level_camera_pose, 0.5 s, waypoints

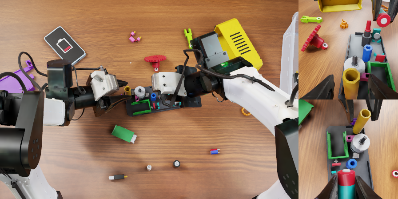R 54 826 285, -64 77 3, -10 -13 99, 18. L -54 855 307, 89 35 29, 31 0 -95, 35. Camera 906, 1 95 31, 100 -1 0
R513706321436577503490487599018 L487714327589535529531500405035

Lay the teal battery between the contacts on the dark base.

R511713317434575499485488598000
